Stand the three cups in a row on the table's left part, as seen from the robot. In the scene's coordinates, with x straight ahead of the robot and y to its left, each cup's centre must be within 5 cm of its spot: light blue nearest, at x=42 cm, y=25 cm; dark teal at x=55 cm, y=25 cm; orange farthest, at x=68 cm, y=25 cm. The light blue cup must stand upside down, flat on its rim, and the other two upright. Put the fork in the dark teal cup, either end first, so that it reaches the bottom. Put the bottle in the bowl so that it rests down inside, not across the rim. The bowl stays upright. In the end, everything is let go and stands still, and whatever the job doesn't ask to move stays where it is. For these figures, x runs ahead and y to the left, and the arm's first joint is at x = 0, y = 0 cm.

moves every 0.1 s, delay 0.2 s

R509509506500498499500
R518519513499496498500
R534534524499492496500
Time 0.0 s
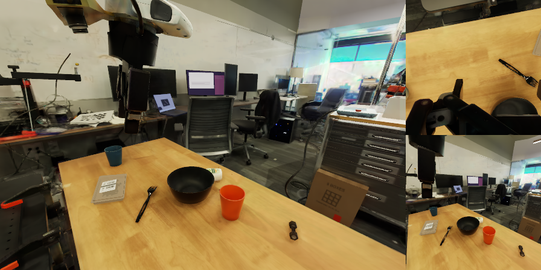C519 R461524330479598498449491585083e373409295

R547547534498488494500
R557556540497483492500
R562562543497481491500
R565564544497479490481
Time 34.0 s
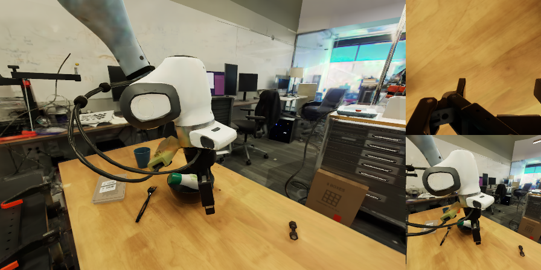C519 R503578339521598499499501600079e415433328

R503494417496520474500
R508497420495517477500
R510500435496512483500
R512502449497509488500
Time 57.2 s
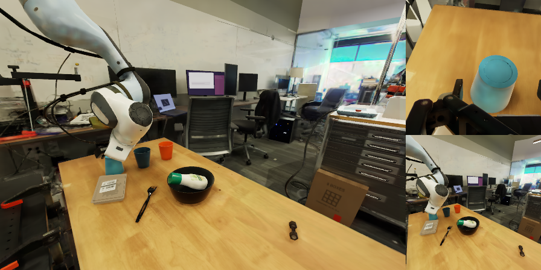C519 R404575414438560551561497579084e383436357

R536528486493450492500e522552532
R535532486494448492494
R535531487495448492494
R536530488496447492486
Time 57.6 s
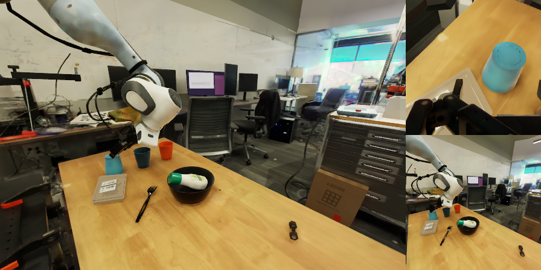C519 R413573408427566517520496598083e388441359

R536528488497447492491
R537526489499447492484
R537524489499448492491
R537522488500447493484
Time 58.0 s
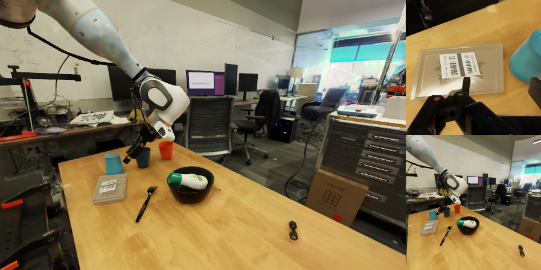C519 R422577403434573481469497595067e390452366

R538521489501447493491e489521513
R541522489503447493492e487514510
R543522489504448493500
R544522489505451495500
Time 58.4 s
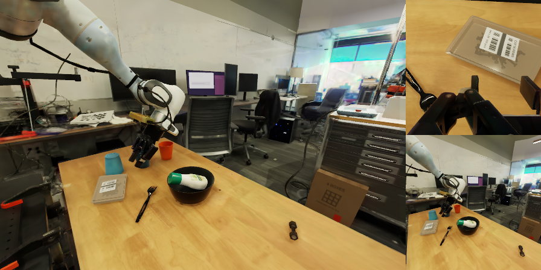C519 R432581398456577454426498567050e387457369

R542521486505453496500
R537518487504461497500
R531514487503469497500
R520508492502480498500
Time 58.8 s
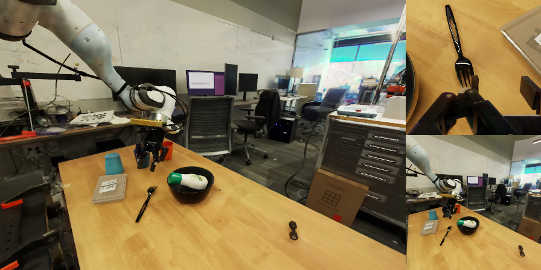C519 R444586395484581444403498525050e384457371

R511503497501488498500
R505500501500493498500
R503499503500495498500
R503500504500496498500
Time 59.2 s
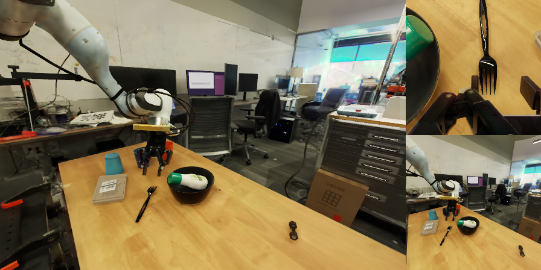C519 R450589391495582444400498507050e382457371

R503501503500496498500
R502501502500497498500
R501501502
hold
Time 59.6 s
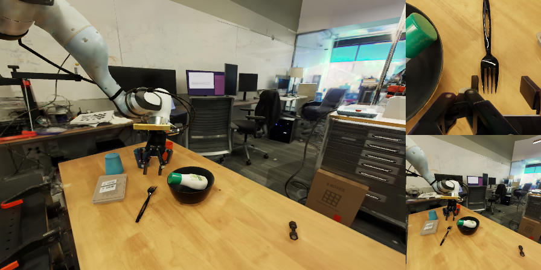C519 R451588392497582444400499504050e382457371

hold
hold
hold
hold
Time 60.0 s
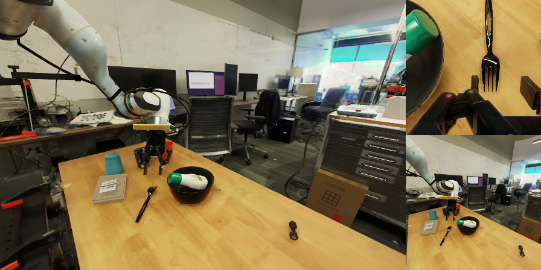C519 R451588392499582443400500502050e381457371

R502508491
R503517483
R503524479
R502528478
R501527483
R500526488
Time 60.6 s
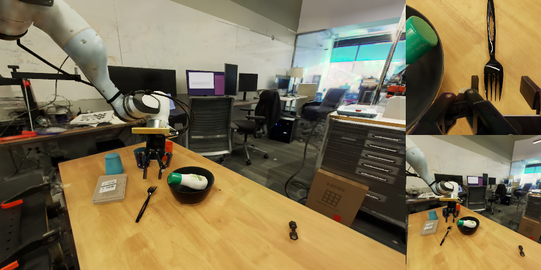C519 R451592388499582443400501503050e381457371

R500522493
R500519496
R500514499
R500511501
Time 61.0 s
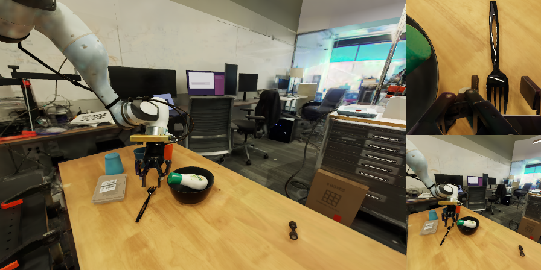C519 R451597383500582443400501503050e382458371

R501510502
R501509502
R501509502
R501508502
R501507503
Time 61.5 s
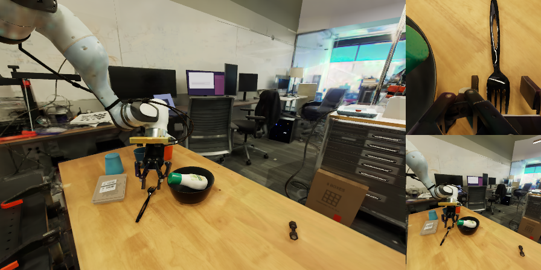C519 R451598383500582443400501503050e382459372

R501504504
R501502504
R501500503
hold
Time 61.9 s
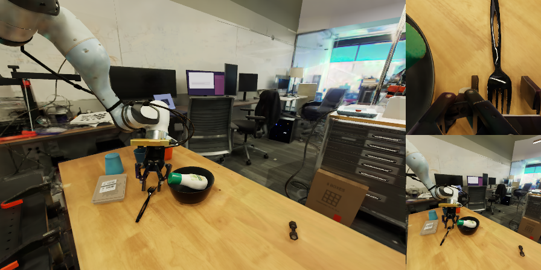C519 R451600383498583444400500503050e383460372

hold
R499499499
R499499498
R499499498
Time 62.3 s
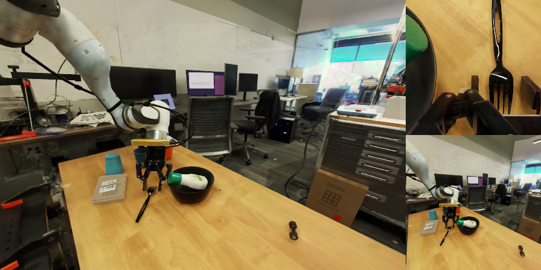C519 R452600384499583444400500503050e383461372

R498499498
R498499498
R498499499
R498499499
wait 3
R500499500501499500460
R500499500501499500460
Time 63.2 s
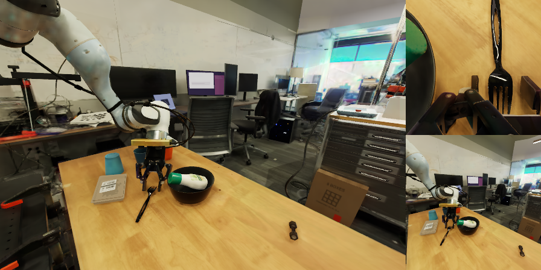C519 R451600383498582443400500503050e383461372

R500499500501500500460
R500499500501500500462
R500499500501500500471
R500499500501500500475
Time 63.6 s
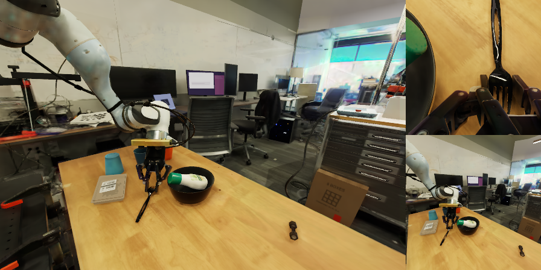C519 R451600383498582444400500503028e383461372

R500499500501500500475
R500499500501500500475
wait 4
R500485500
R500471500
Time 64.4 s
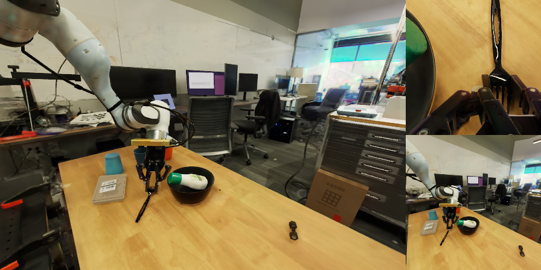C519 R451600383498583444400500503026e383460372

R499448501502497499490
R497428501504495499490
R492418504510490500490
R487415507515485501490
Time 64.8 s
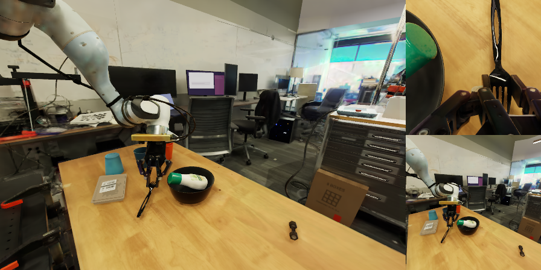C519 R453593384499585447400500502026e382454369

R484420509521481503490
R481425509524479504490e496419416
R478428513528476507490e504427406
R477429518531474508490
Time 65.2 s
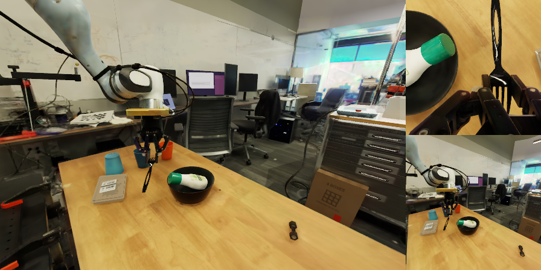C519 R452571389505592461401501488026e377435356

R471433532534471512490
R467438543536469515490
R463454555535470518490
R464468561533470518490
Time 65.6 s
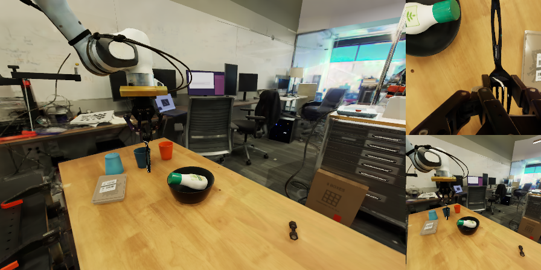C519 R446552397502600493407499463026e378418334

R464484568530470519490
R462495574527469521490
R465500578522472520490
R470504581518474519490
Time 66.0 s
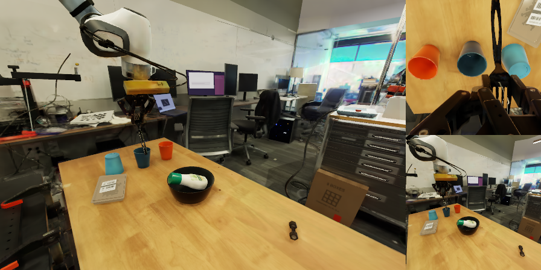C519 R432541414478594527422500437026e380415325

R478507570512480515490
R484509559507485511490
R493510540503490507490
R498508525501494504490
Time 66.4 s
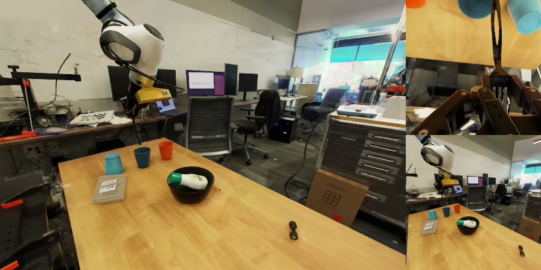C519 R421539433455581537438501421026e383420335

R501505515500496503490e510512514
R502503510500497502490
R502502507500497502490
R502503506499497502490
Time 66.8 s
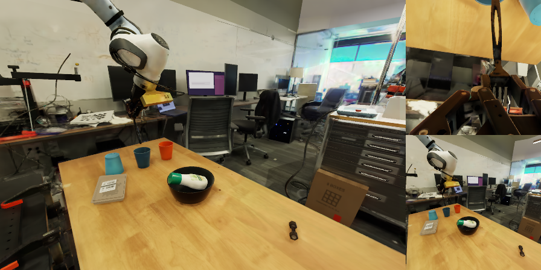C519 R420540440451579537442501419026e384424341

R501504505499497501490
R501505504
R501505502
R500503500
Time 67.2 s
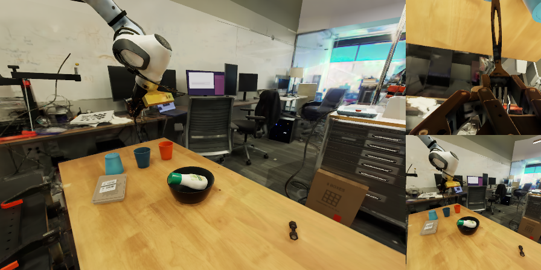C519 R420540441448578536443501418026e386424342

hold
R500498498
R500498498
R500498498
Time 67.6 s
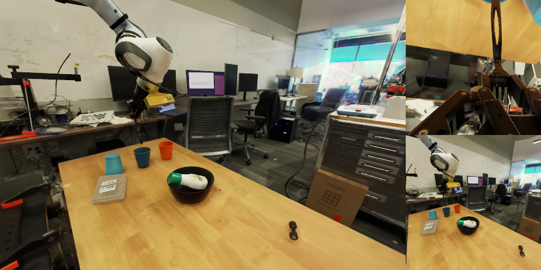C519 R420542442448578535445500417026e386426344

R499498498
R498498498
R498498499
R498498499
R498498499
R499511498
R499525497
R500543497
R501559500
R504562503
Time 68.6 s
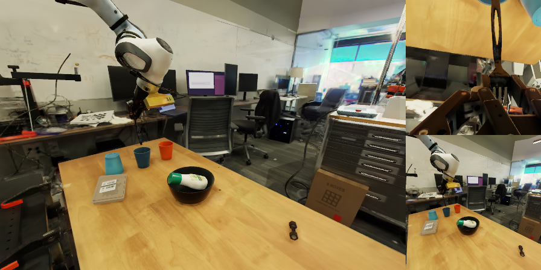C519 R420543441448578534445499416026e387427344

R505558505
R506546507
R507534509502502499490
R508524511502502498490
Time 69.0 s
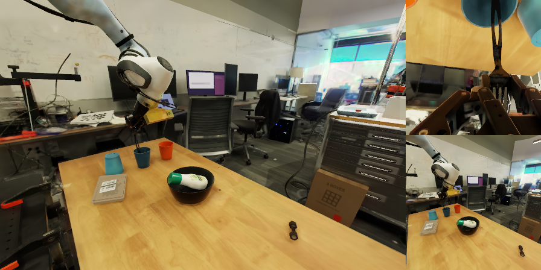C519 R418558438446578532446498416026e389431350

R508519511503502498490
R508514510503502498490
R507511509502502498490
R508510509502502498490
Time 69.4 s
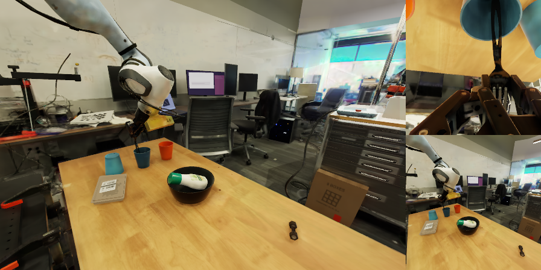C519 R418564439446578532446498416026e390435352

R507509509502502498490
R507509508502502498490
R507509508502502498490
R506509506
R504507505
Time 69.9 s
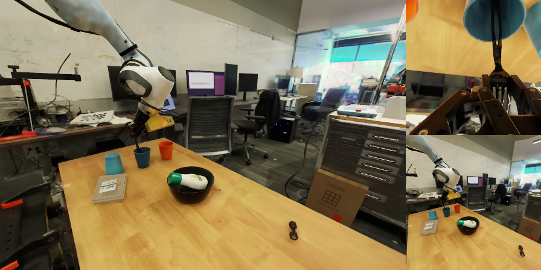C519 R419565440447578534445499416026e391435353

R502504503
hold
hold
R500497500
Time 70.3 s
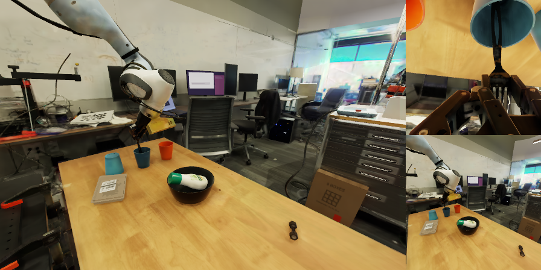C519 R420567441448578535444500417026e391437354

R499498499
R499498499
R499498498
R499498498
R499498498
R499498498
R499498498
R499498498500500500527
R499498498500500500527
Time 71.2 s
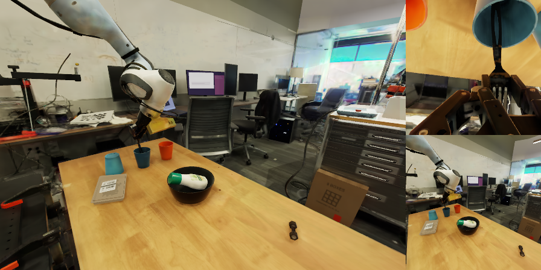C519 R421567441448578535444500417026e391437355

R499497498500500500527
R498497498500500500525
R505488493500500501517
R512479488500500501508
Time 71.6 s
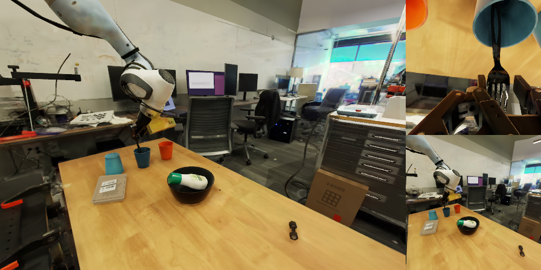C519 R421567441448578535444501417039e391437354

R520463483
R525450477
R520450479
R513454482497500501500
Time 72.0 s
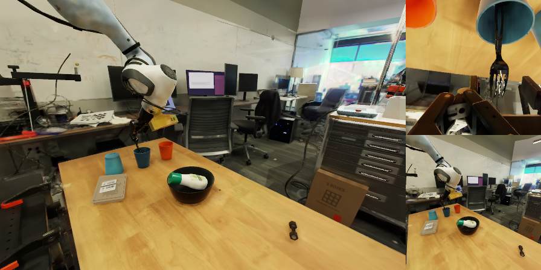C519 R425561440449578537444502417052e391434352

R503472487496500501500
R497487490496500501500
R494498492496500502500
R495503493495500502500
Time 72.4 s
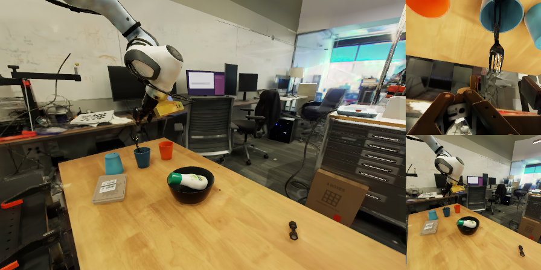C519 R431548437449577538444504417052e391429345

R496504495495500501500
R497502496496499501500
R498501498497499501500
R499501499
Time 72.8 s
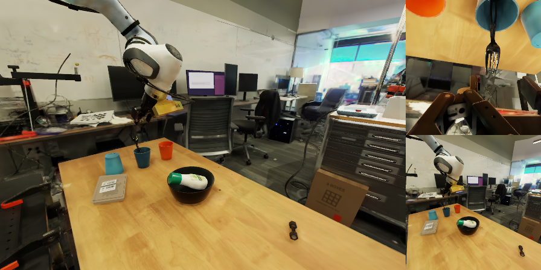C519 R430548435449577537444502417052e391428344

hold
R502500501
R502500502
R502500502
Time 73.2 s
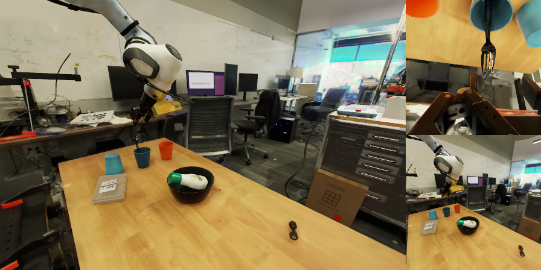C519 R429548434448578535444500417052e391428344

R502501502
R501502502
R501502501
R501502501
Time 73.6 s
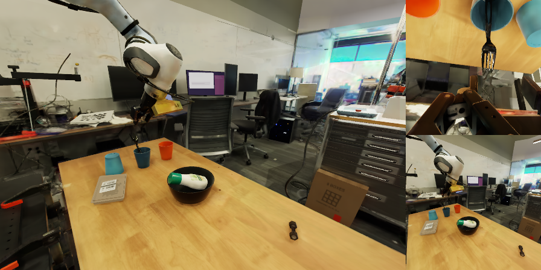C519 R429548435448578535444500417052e391428345

R501502501
hold
hold
hold
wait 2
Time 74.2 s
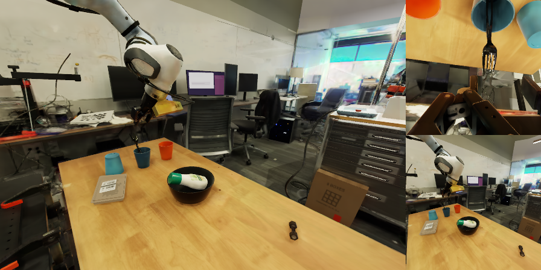C519 R429548435448578535444500417052e391429345

hold
hold
hold
hold
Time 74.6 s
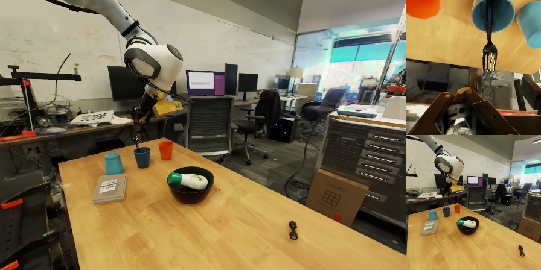C519 R429548435448578535444500417052e391429345

hold
hold
hold
hold
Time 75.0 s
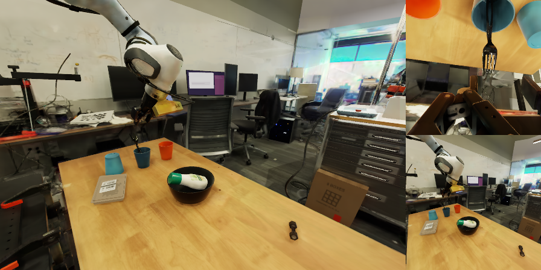C519 R429548435448578535444500417052e391429345

hold
hold
hold
hold
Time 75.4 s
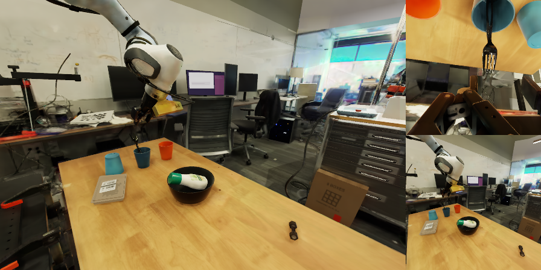C519 R429548435448578535444500417052e391429345

done
